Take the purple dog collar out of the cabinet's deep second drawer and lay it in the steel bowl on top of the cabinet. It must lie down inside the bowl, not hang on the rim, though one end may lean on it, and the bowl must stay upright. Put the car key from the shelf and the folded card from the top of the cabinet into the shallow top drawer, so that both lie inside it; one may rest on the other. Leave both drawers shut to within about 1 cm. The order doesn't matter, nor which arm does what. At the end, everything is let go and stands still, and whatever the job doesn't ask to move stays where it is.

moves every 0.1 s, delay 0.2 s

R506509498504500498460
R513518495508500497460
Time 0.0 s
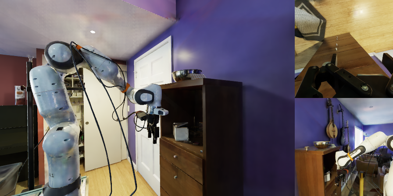C501 R506573429494600504470494595087e410463379

R523533491514499494460
R532545486519499493460
R538555482523499491467
R542560481524498490476
R542559482523498490486
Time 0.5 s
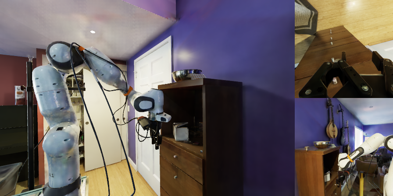C501 R514584427501598522469479593045e415463380

R533545486515498491500
R534543488514498491500
R529528495510498492500
R537533494514498491500
R543541490517498490500
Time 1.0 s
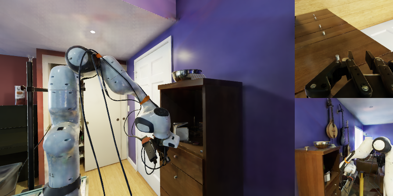C501 R524602421510588546466460585030e432467385

R543548494518498491500
R543553497516498492500
R535547508511498494500
R528540518506498496500
R521529524503498497500
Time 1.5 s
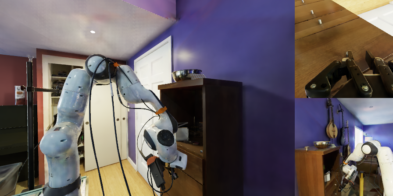C501 R534617418517577561461448576030e449474390

R517520524502499498500
R514510516502499498500
R511504508
R509500504
R508498503
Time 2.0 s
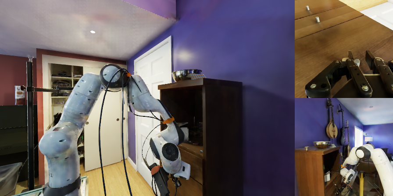C501 R537626424517576563460447575030e459482393

R507497503
R507497503
R505498502
R503499502
hold
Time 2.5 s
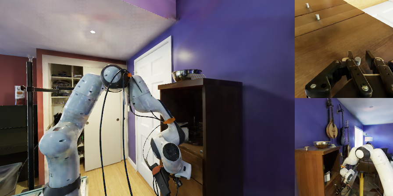C501 R539626425518575563459447575030e459482393

hold
hold
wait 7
R502501502500500500470
R505503504500500500470
R504503504500500500473
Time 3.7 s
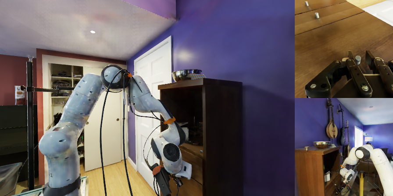C501 R540626425518575564459447574028e460482393

R503503502500500500483
R502502504500500500489
R502502504500500500489
R496502501500500500489
R490502497
R477502489
R464502482
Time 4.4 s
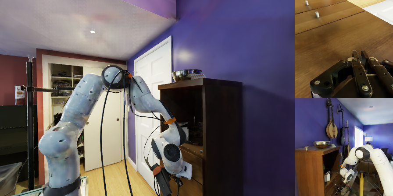C501 R540626425518575564459447574012e460482393

R444502471
R426502461
R413502453
R405502449498499502490
R406502449498499502490
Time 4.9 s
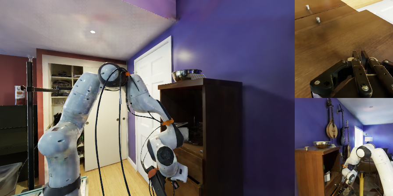C501 R530626419520573565458446573012e456479390

R410501451498500502490
R421501458
R430501463498500502490
R444501471498500502490
R454501477498499502490
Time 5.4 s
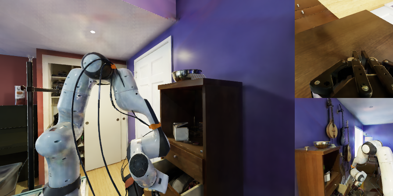C501 R505626405520573565458446573012e447472383

R466501484498499502490
R475501489498499502490
R481501492498499502490
R484501494498499502490
R484501494498499502490
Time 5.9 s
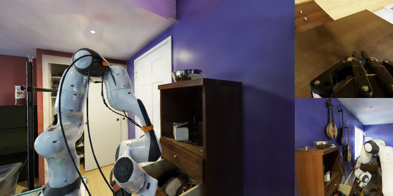C501 R497626401520573565459446574012e443470380

R484501494498499502490
R485501494498499502490
R487501496
R491501498
R495501500
R499501502
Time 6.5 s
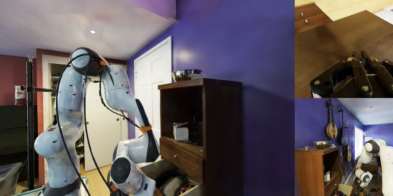C501 R494626399519574564459447574012e442470379

R501501503
R501501504
R501501504
R501501504
R501501504
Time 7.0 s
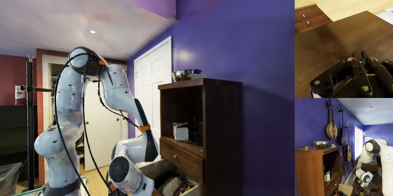C501 R493626399519575563459447574012e440469379

R501501504
R501501504
R501501504
R501501504500500501532
R501501504500500501532
R500494499501500501530
R503487490501501500521
R506471479499503502511
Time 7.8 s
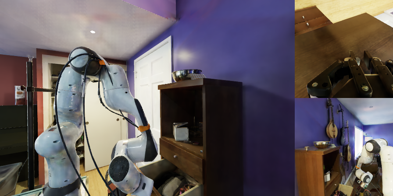C501 R491627400517575563459447574032e439469379

R508456472498506504500
R513445475495510509500
R517439481493513512500
R520443488491515514500
R520449492490517515500
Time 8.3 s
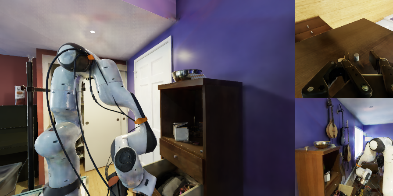C501 R491619394509580559465447577044e431466377

R521461496489518516500
R523471498488519516500
R527481500488519516500
R530488502488520516500
R532495505487520516500
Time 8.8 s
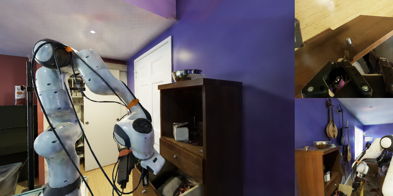C501 R497604393500590544494456590044e414463375

R533500506487520517500
R534505507487520517500
R535508508487520518500
R535509508487520518500
R535509509487520518500
